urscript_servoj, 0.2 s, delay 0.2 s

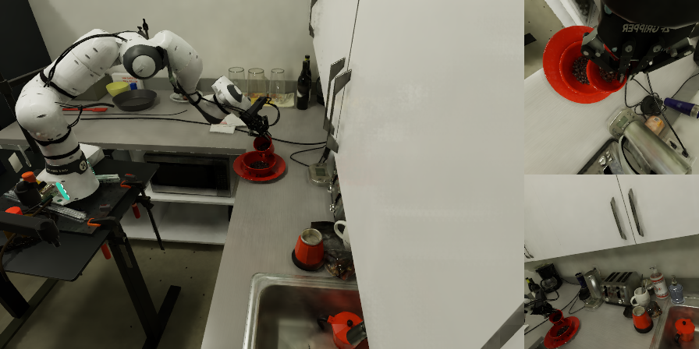R joints 33 56 8 -82 -79 150 -35, 642 484 162, 65 1 -76, 49 76 43, 9. Camera 807 -783 891, -12 79 -60, 99 15 0
servoj([0.5822, 0.9706, 0.1426, -1.4378, -1.3874, 2.6262, -0.6051])
rq_move(228)

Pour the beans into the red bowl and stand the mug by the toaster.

servoj([0.6488, 0.9446, 0.0666, -1.4550, -1.5775, 2.7052, -0.3046])
rq_move(255)
